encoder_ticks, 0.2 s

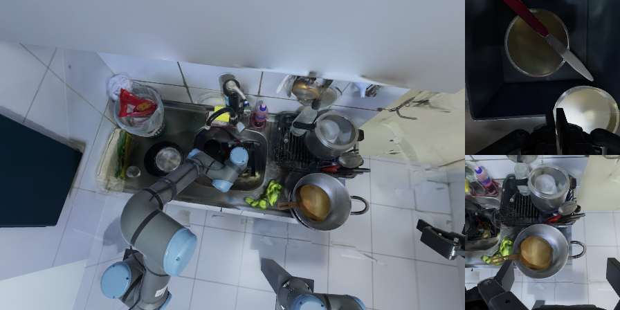R joints -85 -67 -65 -108 89 2, 323 -471 804, 49 2 -87, 4 -100 -1, 88. L joints -114 -128 -96 -45 89 -32, 533 -32 98, 0 -2 -100, 13 -99 2, 5. Camera 255 -40 1312, 29 4 -96, 15 -99 0
1075,1285,1307,814,3064,2067,88,747,587,958,1537,3062,1680,5

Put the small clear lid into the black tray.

1075,1285,1307,814,3064,2067,88,788,472,1043,1690,3112,1722,0
